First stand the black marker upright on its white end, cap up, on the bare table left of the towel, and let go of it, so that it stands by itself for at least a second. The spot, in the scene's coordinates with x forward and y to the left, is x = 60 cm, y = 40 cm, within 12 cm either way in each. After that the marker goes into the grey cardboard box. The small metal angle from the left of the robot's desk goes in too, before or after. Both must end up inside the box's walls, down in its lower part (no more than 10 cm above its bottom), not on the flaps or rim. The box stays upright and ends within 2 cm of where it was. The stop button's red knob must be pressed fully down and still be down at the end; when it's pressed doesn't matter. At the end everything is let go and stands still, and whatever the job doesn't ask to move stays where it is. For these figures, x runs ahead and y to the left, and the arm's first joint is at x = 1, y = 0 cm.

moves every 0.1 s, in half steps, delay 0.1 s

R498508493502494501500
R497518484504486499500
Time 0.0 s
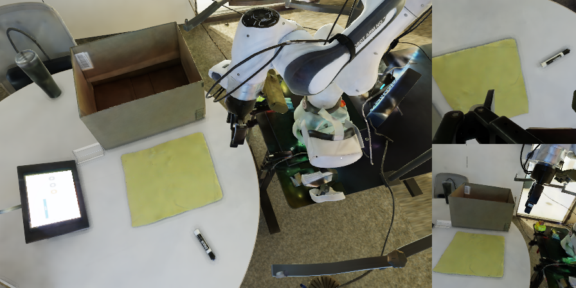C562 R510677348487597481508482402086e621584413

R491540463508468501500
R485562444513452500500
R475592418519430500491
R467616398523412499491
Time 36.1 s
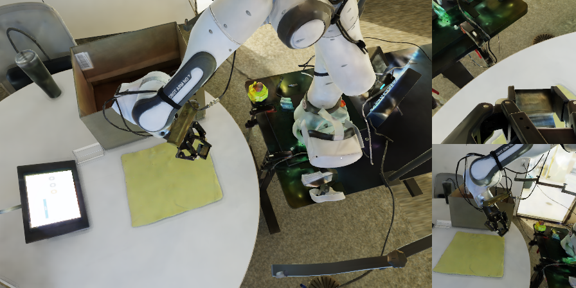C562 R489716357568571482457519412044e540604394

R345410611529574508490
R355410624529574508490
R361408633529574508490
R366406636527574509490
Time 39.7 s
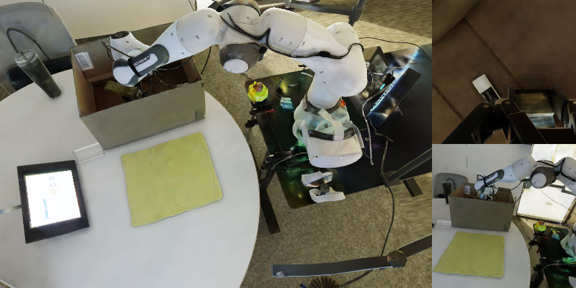C562 R411761430498597476406507533044e516645415

hold
R504500501
R503502503
R503500503502500501518
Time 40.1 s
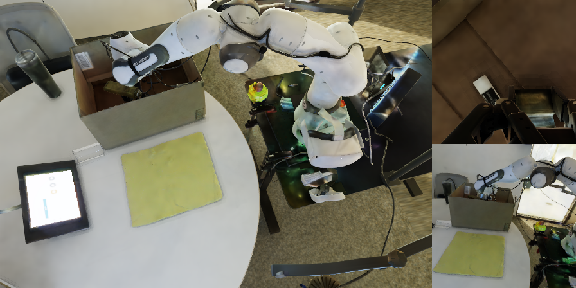C562 R412761429499597476406507533044e516645415

R503500503502500501518
R503498503502500501518
R503498503502500501512
R503492503
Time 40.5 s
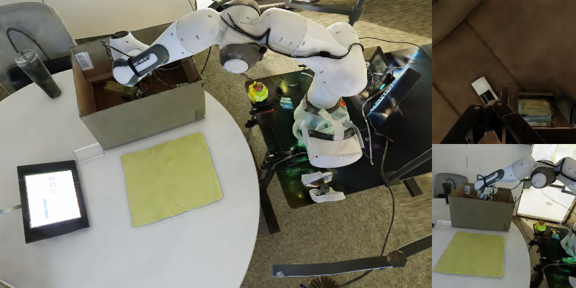C562 R412761429499597476406507533060e516645415

R504486501
R502460501
R502432501
R503390499
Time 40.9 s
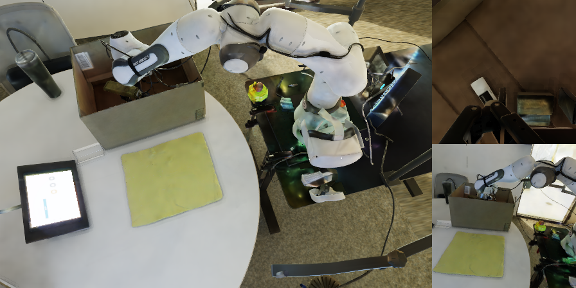C562 R411760429498597476406506533062e517644415

R508358496
R513326492
R519306487502504494500
R531304477500498494500
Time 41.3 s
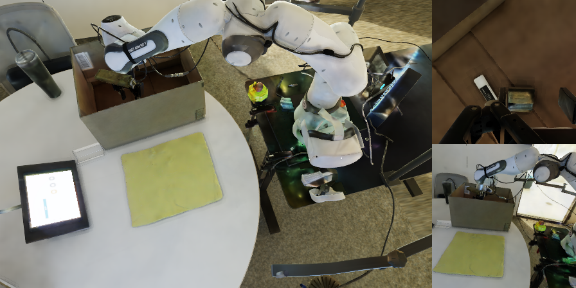C562 R408741429497597476405505531062e519636415

R541312465500492494500
R561330444497476495500
R577346427497462495500
R599368400495442496500
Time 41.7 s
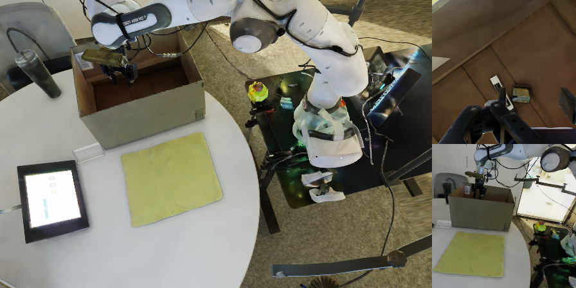C562 R410713424500597475403506523062e525623413

R615386382492426497500
R634410364491412497500
R646426353488404498500
R656452350488402498500
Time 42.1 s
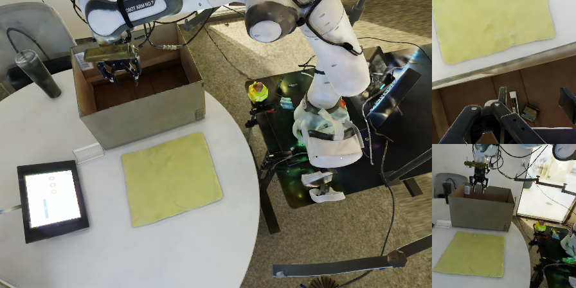C562 R423696407511596474401508485062e533611408

R659470353488402498500
R665494355490402499500
R666510357490402499500
R669522373490404499500
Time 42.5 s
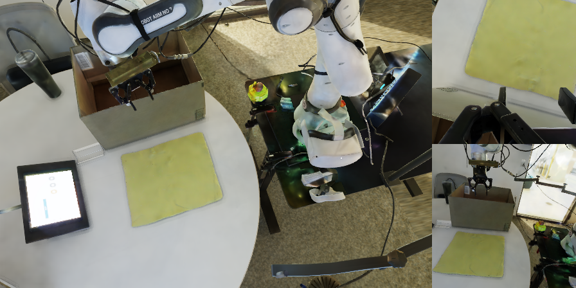C562 R443692382526594477422506438062e542601403

R670524388490406499500
R669524436490418499500
R663522479492428499500
R663518542492440499500
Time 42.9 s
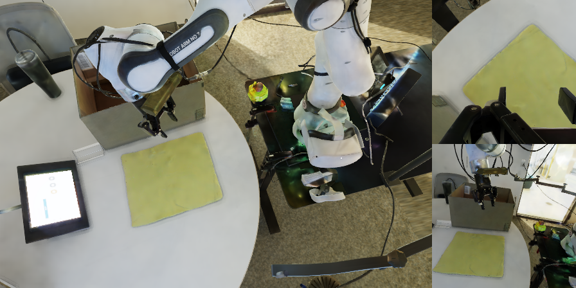C562 R466695364538591487459504409062e551595398

R665518587494450498500
R667516623494460498500
R667514642496466499500
R669514656496468499500
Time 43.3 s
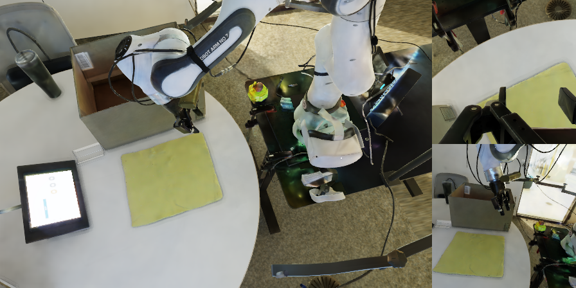C562 R489698374547588497486504401062e562588401

R673516659496470499500
R667520655496470499500
R661522651496470501500
R647532653496470501500
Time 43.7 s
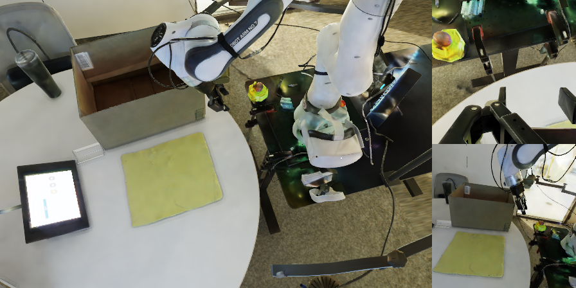C562 R512700398553585504502503400062e578582407

R636538655496468501500
R614546652496470501494
R595552646496470501494
R570552625496474501494
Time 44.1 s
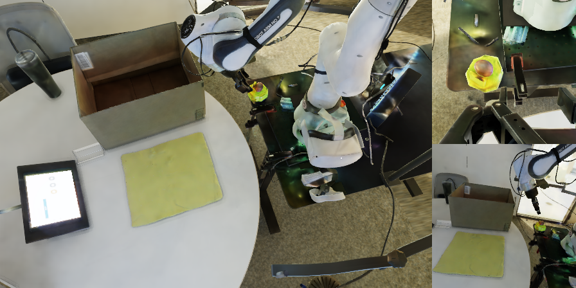C562 R532705422557581512518502402058e590580410

R551550608497478503500
R530538575496484505500
R516528552498488506500
R506518527498492506500
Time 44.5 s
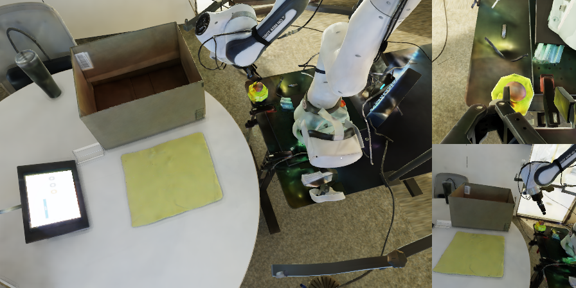C562 R541711438558580517529500404054e592580412

R497514514497496508500
R496510507497498508500
R494510506499500508500
R494510506499500508500
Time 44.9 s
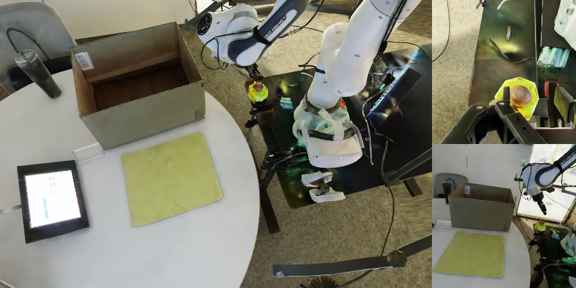C562 R542712440558580518531499405054e592580412

R494510506499500508500
R498508506500500506500
R501504504
hold
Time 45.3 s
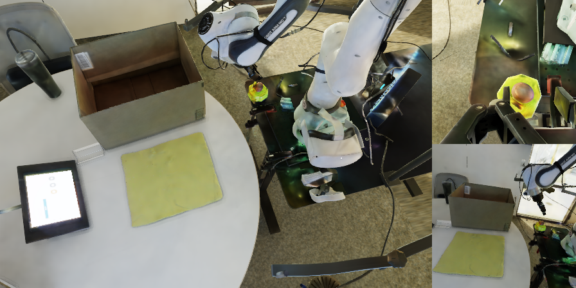C562 R541713441556581518531500405054e592580412

hold
R501496498
R501496498
hold
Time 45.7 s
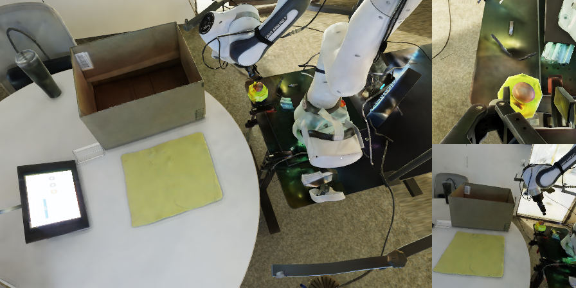C562 R541714441555581518531500405054e592580412

hold
hold
hold
hold
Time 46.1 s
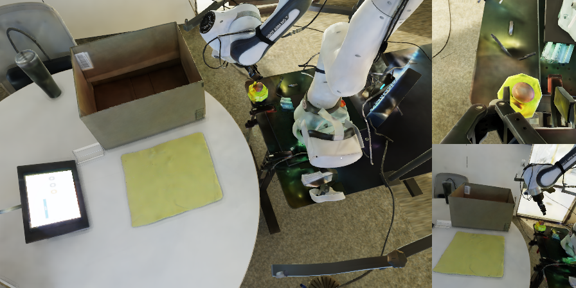C562 R541713441555582518531500405054e593580412

hold
R500504500500500500495
R502508501500500500495
R508518503500500500483
R513528504500500500487
R519540506500500500473
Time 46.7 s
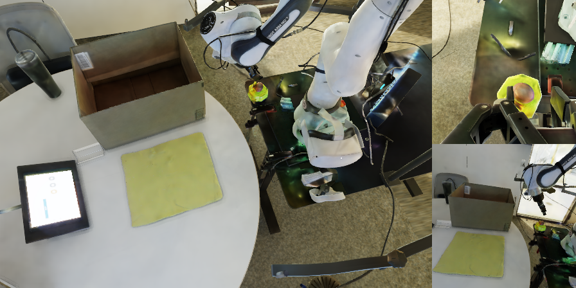C562 R542714441554582518531500405042e593580412

R522550510501502498482
R522554510501502498470
R522556510501502498478
R516552510501502498481
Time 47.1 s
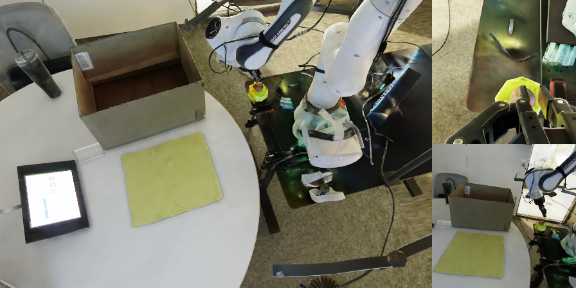C562 R545720441554582518532500405014e592580412

R512548508501504498490
R506544506503504499494
R502540507
R500540506503504497500
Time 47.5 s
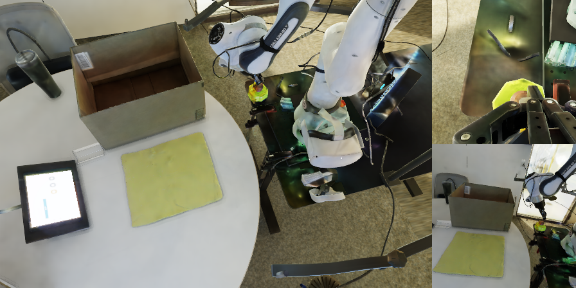C562 R547725442554582518533499406000e588581413

R501540504503506497500
R503540505503506497500
R503542505505506497500
R504540506505506497500
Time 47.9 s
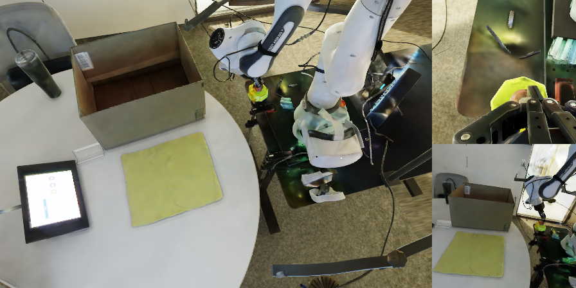C562 R548730441554582518533498406000e584581413

R504538506504504499500
R503538503
R503540503
R503542503503504499500
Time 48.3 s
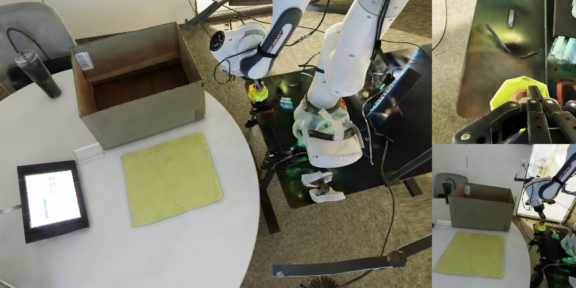C562 R548731442554582518533499406000e581581414

R505540504503506499500
R503538503503506499500
R503536503503506499500
R503534503503506499500
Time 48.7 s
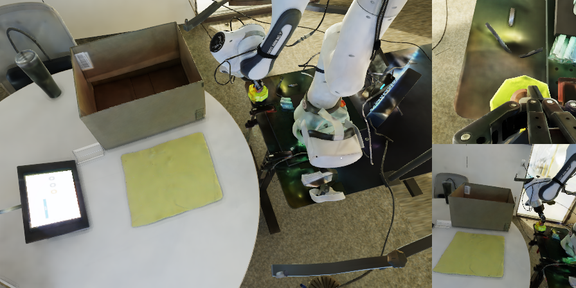C562 R548732442554582518533499406000e581582414

R503534503503506499500
R503534503503506499500
R503534503503506499500
R503534503503506499500
R503534503503506499500
R503534503503506499500
R503534503503506499500
R503534503503506499500
R503534503503506499500
R503534503503506499500
R503534503503506499500
R503534503503506499500
R505536504503506499500
R505538504503506499500
R506540502503506499500
R506542502503506499500
R506542502
R506542502
R506542502
R506542502
R506542502
R506542502
R506542502
R506542502
R506542502
R506542502
R506542502
R506542502
R506542502
R506542502
R506542502
R500500500500500500500
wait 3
R500496500
R500490500
R495476496500500500514
R491462495500500500514
R479438487501500498534
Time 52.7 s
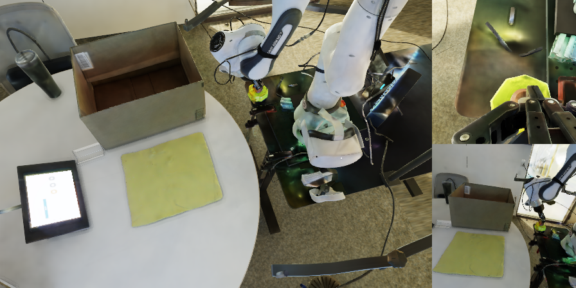C562 R547732441553583519533500406006e582581414

R466420480499502497525
R449406468499502497540
R436402458496504499540
R437412454497504497540
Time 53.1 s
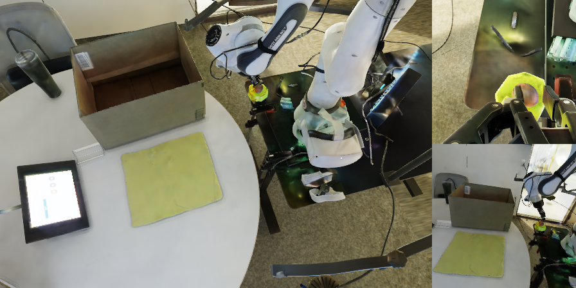C562 R543722441553582521534501406033e588581412

R444426454495504496540
R459446459496504494540
R470462465496504494531
R482476471496504494522
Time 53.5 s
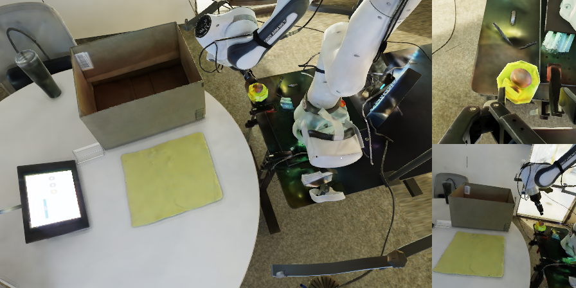C562 R535712437552583521534502406068e591580411

R490486473494504494514
R496490475494504494505
R497492476494504494500
R497492478496502494500
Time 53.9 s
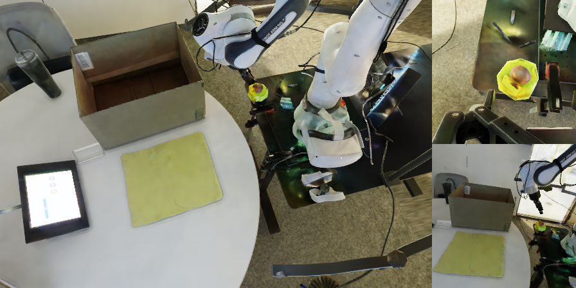C562 R534711436552583521534502406086e591580411

R497492478496502494500
R496494482496502494500
R496498488
R496502494
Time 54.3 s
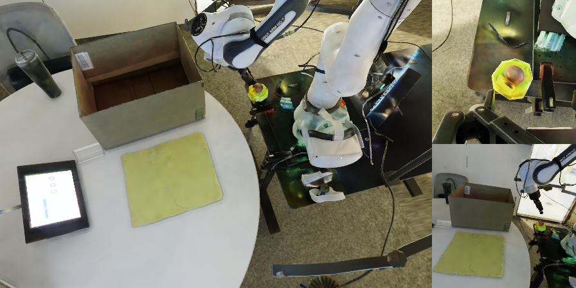C562 R534710434553583519533500406086e591580411

R498504499
R499504502
hold
hold
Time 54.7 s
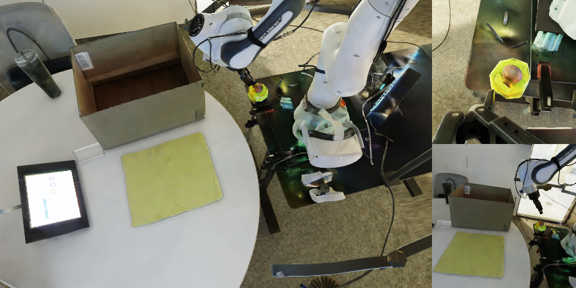C562 R533710433554582518533499406086e590580411

hold
hold
hold
hold
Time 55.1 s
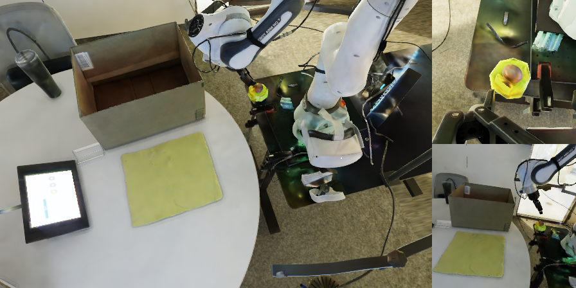C562 R533710434555582518533499406086e589580411

hold
hold
hold
hold
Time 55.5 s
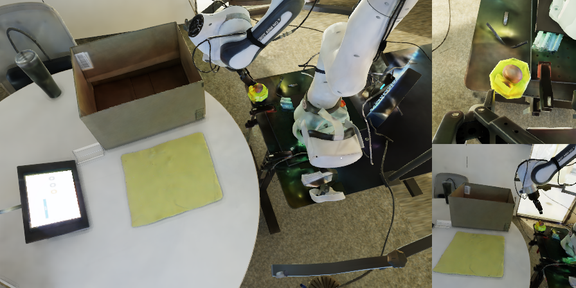C562 R533710434555582518533499406086e589580411

hold
hold
hold
hold
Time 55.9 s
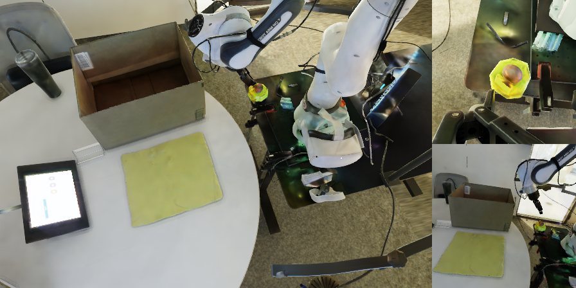C562 R533710434555582518533499406086e589580411

done
